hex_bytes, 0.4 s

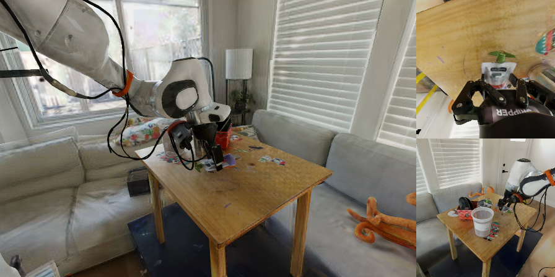R 14 342 617, 22 97 11, -37 -2 93, 71. Camera 385, -1 38 93, 100 3 0

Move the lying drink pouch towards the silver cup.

8AA9208CC800800800A79
